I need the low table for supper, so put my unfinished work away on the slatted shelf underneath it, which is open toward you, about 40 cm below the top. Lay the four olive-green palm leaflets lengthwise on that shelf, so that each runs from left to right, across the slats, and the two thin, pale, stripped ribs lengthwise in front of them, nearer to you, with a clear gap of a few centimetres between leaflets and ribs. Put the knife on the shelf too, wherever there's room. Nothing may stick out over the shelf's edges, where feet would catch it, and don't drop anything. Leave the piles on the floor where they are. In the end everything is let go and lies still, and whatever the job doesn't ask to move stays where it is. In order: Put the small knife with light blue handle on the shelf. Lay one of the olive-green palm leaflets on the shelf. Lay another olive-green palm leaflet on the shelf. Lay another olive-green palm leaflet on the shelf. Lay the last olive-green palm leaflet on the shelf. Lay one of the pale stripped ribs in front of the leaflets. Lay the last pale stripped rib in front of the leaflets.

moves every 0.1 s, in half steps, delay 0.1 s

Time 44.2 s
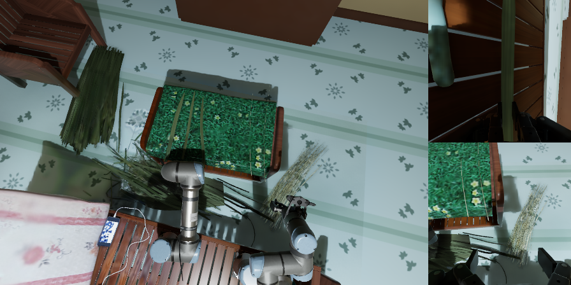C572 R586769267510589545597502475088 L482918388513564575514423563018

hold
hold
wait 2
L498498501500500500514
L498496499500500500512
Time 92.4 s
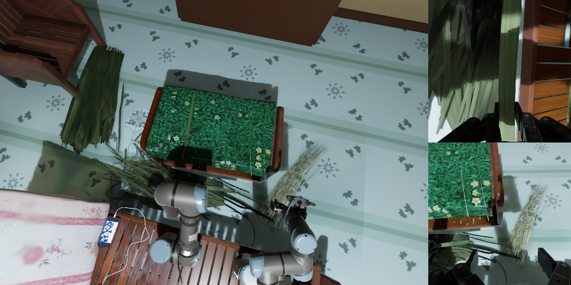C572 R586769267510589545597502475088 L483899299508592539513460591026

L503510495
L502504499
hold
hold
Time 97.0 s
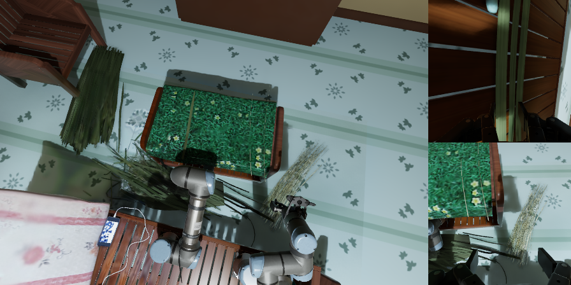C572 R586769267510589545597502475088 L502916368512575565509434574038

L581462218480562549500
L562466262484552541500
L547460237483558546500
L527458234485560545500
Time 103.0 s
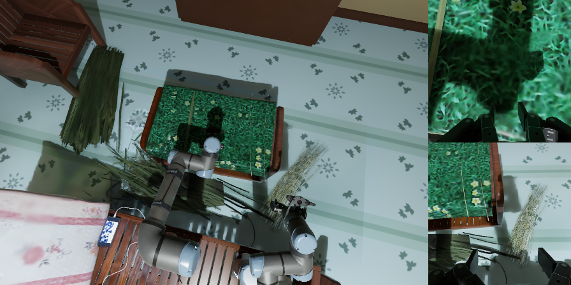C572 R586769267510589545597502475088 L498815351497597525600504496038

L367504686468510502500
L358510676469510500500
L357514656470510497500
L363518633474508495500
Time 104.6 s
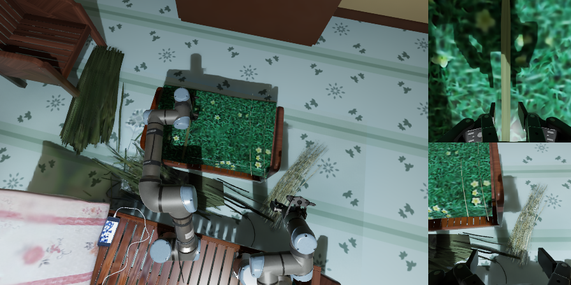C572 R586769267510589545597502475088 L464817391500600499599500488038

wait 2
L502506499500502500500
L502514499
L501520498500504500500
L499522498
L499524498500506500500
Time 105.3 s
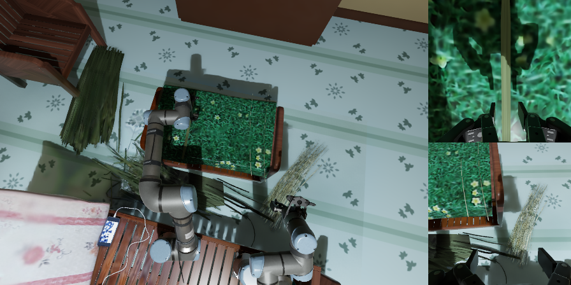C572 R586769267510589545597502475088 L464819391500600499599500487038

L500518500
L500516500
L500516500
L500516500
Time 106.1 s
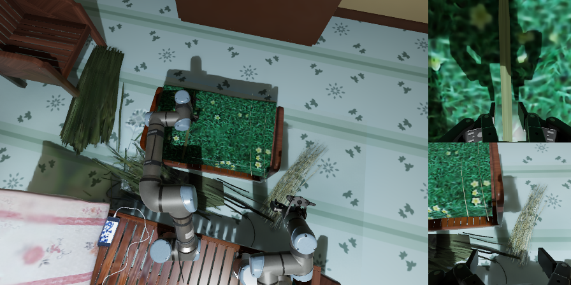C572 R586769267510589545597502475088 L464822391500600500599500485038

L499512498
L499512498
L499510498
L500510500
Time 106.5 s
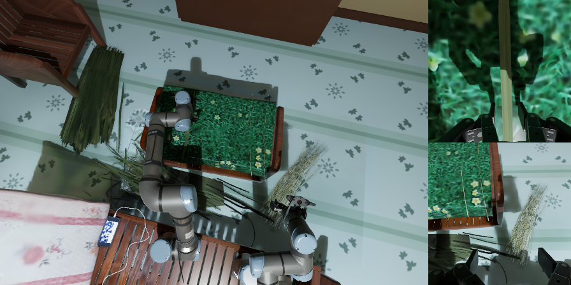C572 R586769267510589545597502475088 L464824391500600500599500485038

L500510500
L500510500
L500510500
L500510500
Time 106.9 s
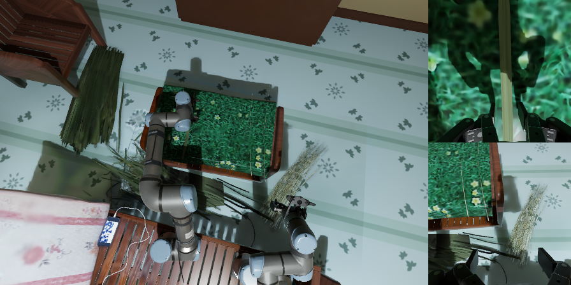C572 R586769267510589545597502475088 L464825391500600500599500485038

L500510500
L500510500
L499510498
L499508498
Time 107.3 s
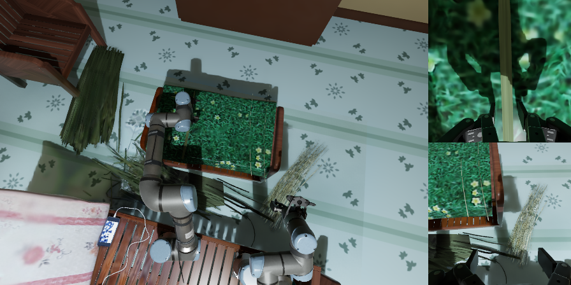C572 R586769267510589545597502475088 L464826391500600500599500485038

L499506498
L499504498
L499504498
L499504498
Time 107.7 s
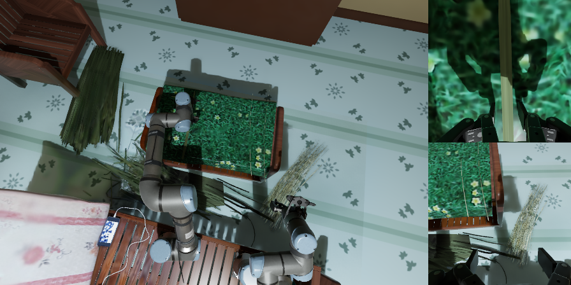C572 R586769267510589545597502475088 L464826391499600500599500485038

L499504498
L499504498
L499504498
L499504498
L499504498
L499504498
L499506498
L499504498
L499502498
L499498498
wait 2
L500498500499500498462
L501498502500500500462
L501498504500500500462
hold
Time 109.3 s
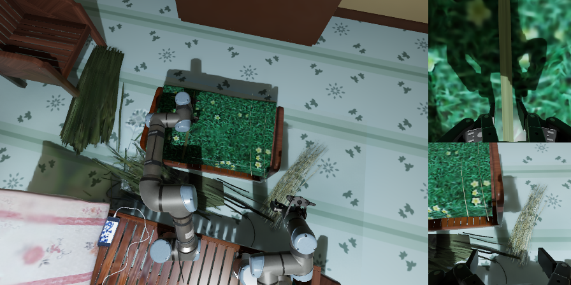C572 R586769267510589545597502475088 L464826391500600499599500485031

L501500502500500500476
L500500500500500500483
L500500500500500500483
L500500500500500500483
L500488500
L499476498
L499464498
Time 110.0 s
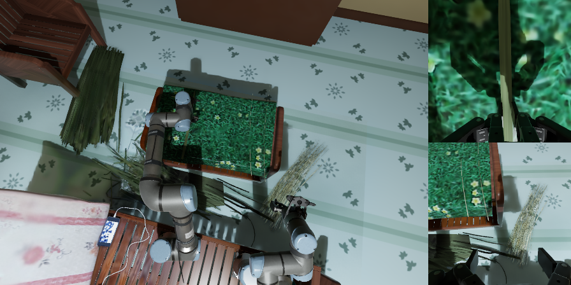C572 R586769267510589545597502475088 L464825392500600499599500485016

L499456498
L499450498
L499450498
L499462498
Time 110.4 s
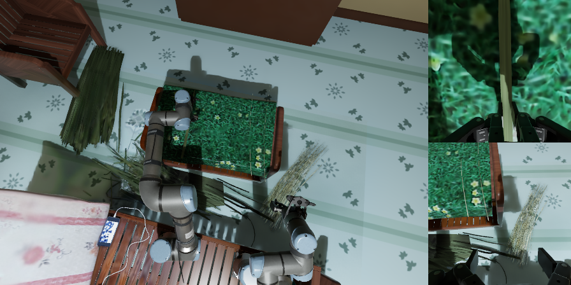C572 R586769267510589545597502475088 L464821391500600499599500485016

L499474498
L500482500
L500488500
L500492500
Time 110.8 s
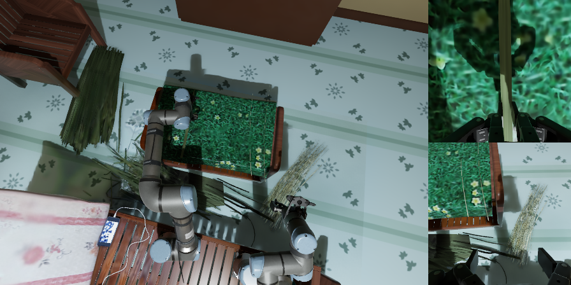C572 R586769267510589545597502475088 L464818391500600499599500485016

L500494500
L500494500
L500496500
hold
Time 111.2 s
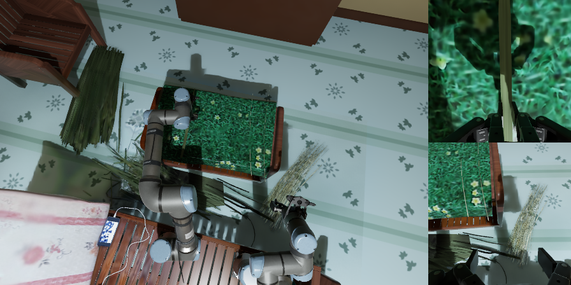C572 R586769267510589545597502475088 L464818391500600499599500485016

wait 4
L501500498500498500490
L505496488502494499490
L512492476504486499490
L522486459508476500490
L532480440510468499490
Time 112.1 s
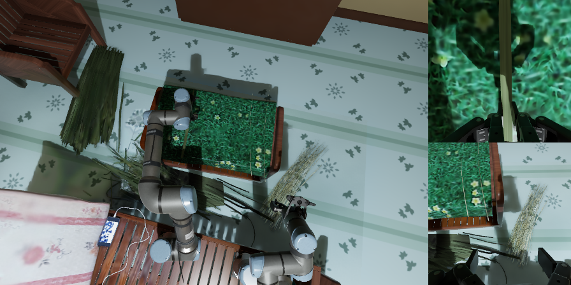C572 R586769267510589545597502475088 L464817390500600500599500487016

L541476419514458498490
L546474399517450495490
L551476379519442495490
L554478360521436492490
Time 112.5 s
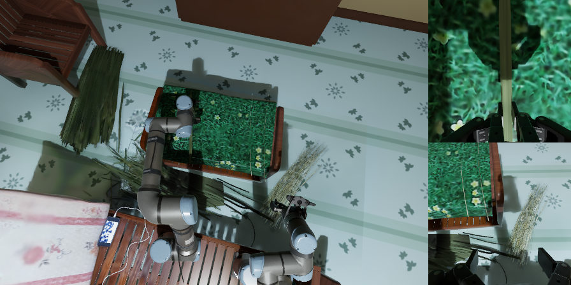C572 R586769267510589545597502475088 L468814382500600506600500503016

L555486341522430490490
L553494325523426486490
L551504311525424483490
L546516300526422481490
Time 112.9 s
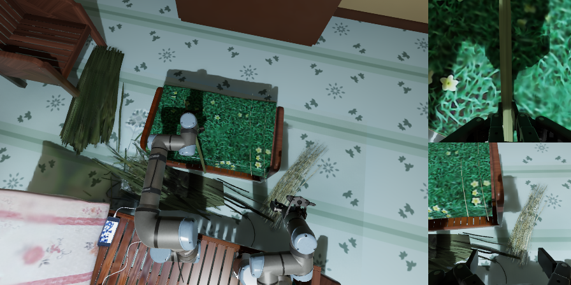C572 R586769267510589545597502475088 L475811364501599515595495531016

L542526292527422476490
L538538289526422474490
L531550289523424471490
L526560293523428469490
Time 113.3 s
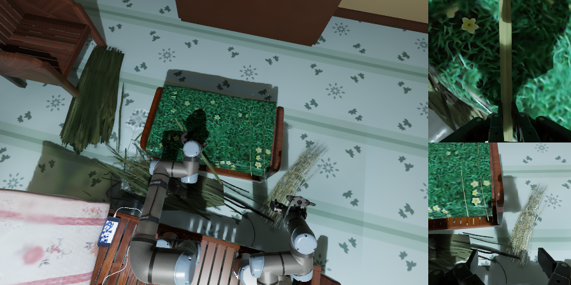C572 R586769267510589545597502475088 L480813340503596527579482558016

L520566300521432470490
L515570314519438468490
L511572330517444471490
L506570350513450472490
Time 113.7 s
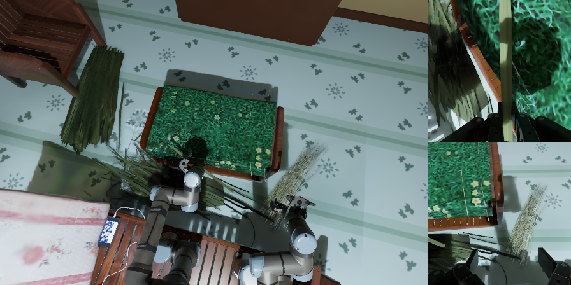C572 R586769267510589545597502475088 L483820316505593537557467576016

L503564371512458476490
L502554396509466479490
L501540425507476486490
L500528452504484491490
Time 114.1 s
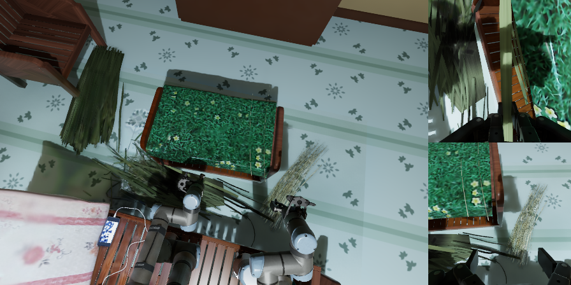C572 R586769267510589545597502475088 L483827300508590543538457582016

L501518473501490496490
L500510485
L500506492
L501504496
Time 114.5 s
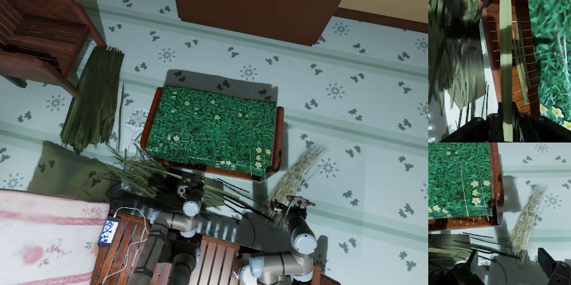C572 R586769267510589545597502475088 L483829296508589545532455583016

L499504498
L499504498
hold
hold
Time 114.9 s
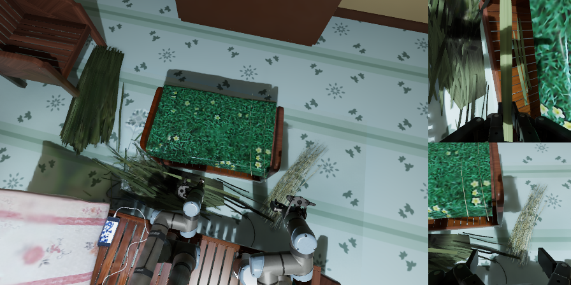C572 R586769267510589545597502475088 L483830295508589544532456584016

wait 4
L503504503
L511514511
L525534524499498498490
L541558537
L555586545499494496490
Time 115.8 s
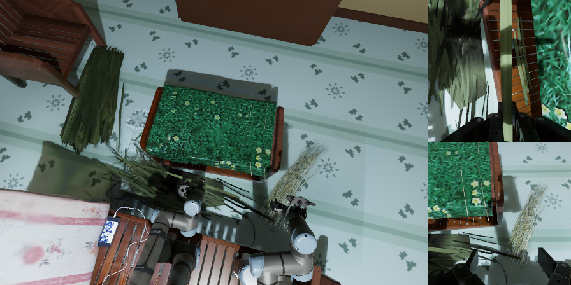C572 R586769267510589545597502475088 L484832296508589544532456584016

L571614550497494497490
L585640546497492495490
L595664537497492495490
L599682523497490495490
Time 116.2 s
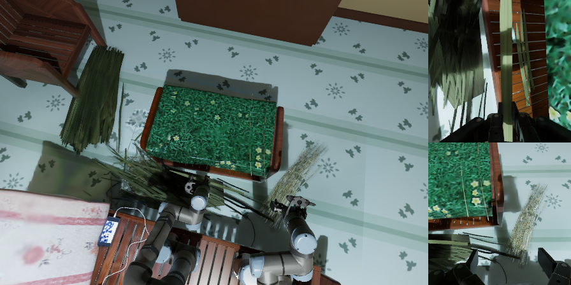C572 R586769267510589545597502475088 L492845302508590543529457585016

L600696505499490496490
L595702485499490496490
L585698469499492496490
L573686456499492496490
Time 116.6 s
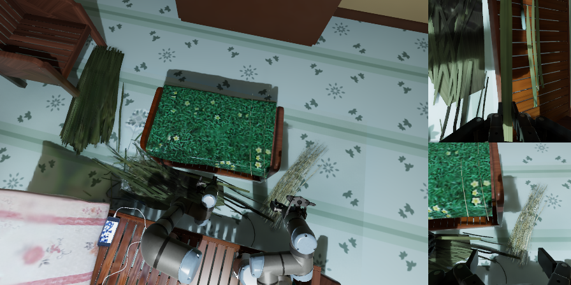C572 R586769267510589545597502475088 L504867303508590542525457587016

L557666450499492496490
L543638451499494498490
L529602459
L518566473
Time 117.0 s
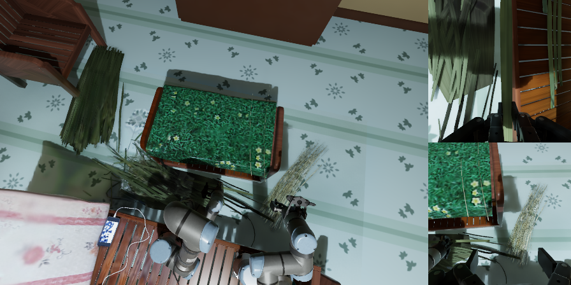C572 R586769267510589545597502475088 L511888298508591542522458588016

L510536485
L506518492
L506508498
L504502501
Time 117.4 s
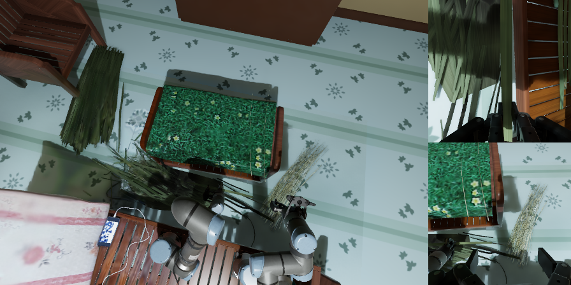C572 R586769267510589545597502475088 L513894295507591542521458588016

hold
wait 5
L504504515501500498490
L522514558507500496490
L545532623513498494490
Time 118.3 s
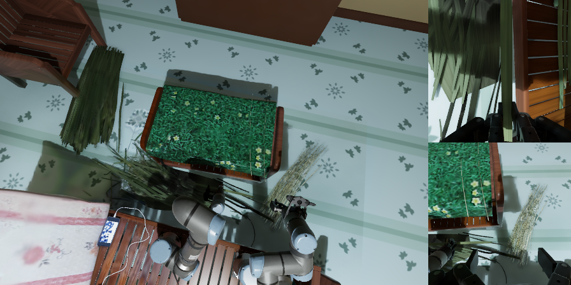C572 R586769267510589545597502475088 L514894296508590542521457588016

L565554690521498492490
L577576746529496492490
L560566705523498494490
L557580723527496493490
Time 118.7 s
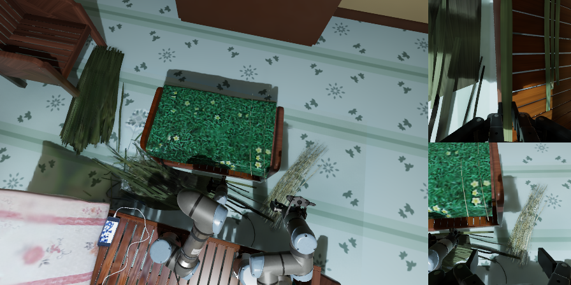C572 R586769267510589545597502475088 L521900315510587549519450585016

L549590727529496492490
L542598729531496494490
L533596711530496494490
L521580666524496496490
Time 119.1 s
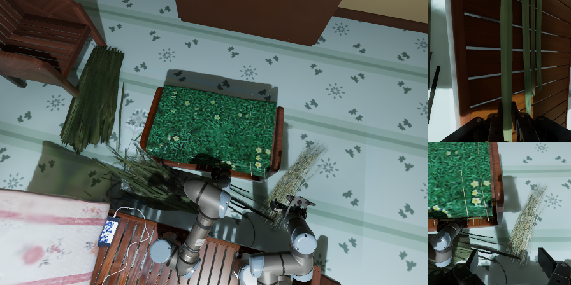C572 R586769267510589545597502475088 L527910342512580559516440578016

L510556609516498498490
L505534565508498500490
L500518533
L498510515
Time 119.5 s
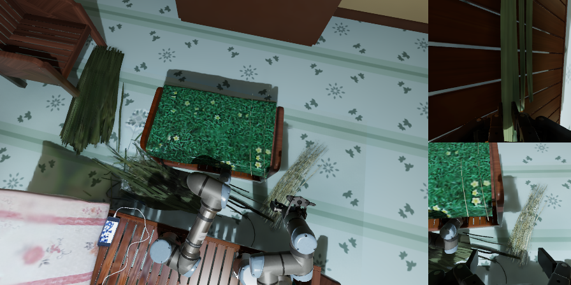C572 R586769267510589545597502475088 L529917358512575565514434573016

L498506507
L497504503
hold
hold
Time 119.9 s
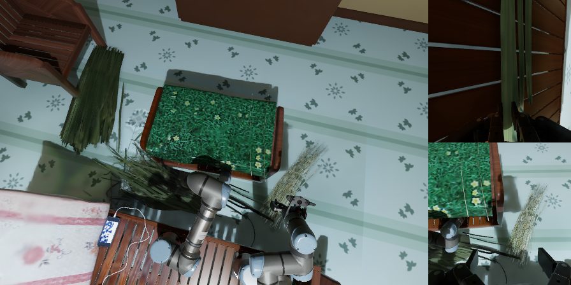C572 R586769267510589545597502475088 L529918360511575566514433573016

hold
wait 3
L501498498500500500514
L501496498500500500512
L501492496502500499512
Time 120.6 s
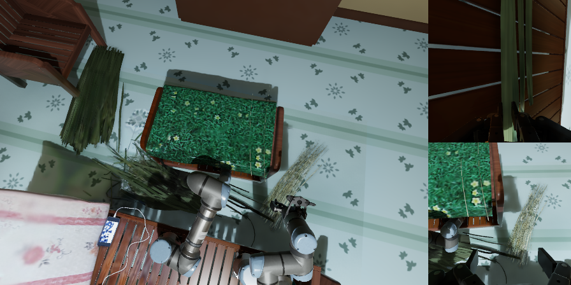C572 R586769267510589545597502475088 L529918360511575566514434573016

L501486496502500499512
L501486498501500498508
L502488499
L502490499
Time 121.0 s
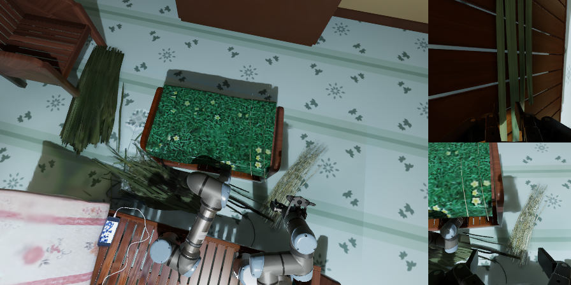C572 R586769267510589545597502475088 L529917359511575566514433573028

L502494501
L502494501
L501496502
L501496502
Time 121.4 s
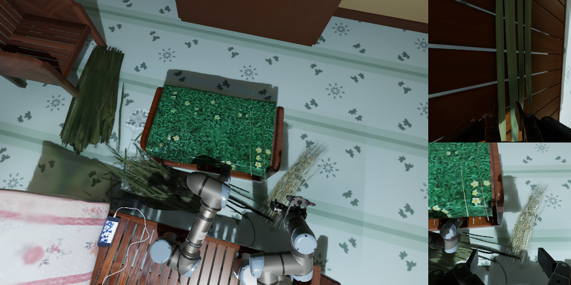C572 R586769267510589545597502475088 L529917359512574566514433573028

hold
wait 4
L497496488499504504500
L490480453495514514500
L476458403490526525500
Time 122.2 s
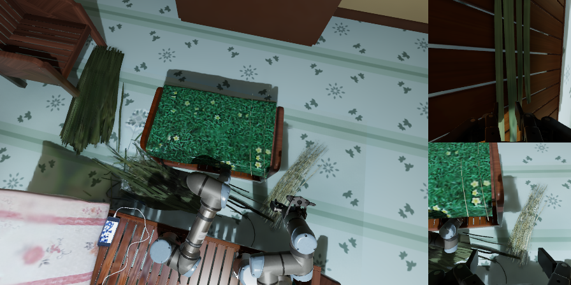C572 R586769267510589545597502475088 L529916359512574566514433573028

L461434345485542537500
L444416294481554546500
L428406256478564549500
L439426301484552540500
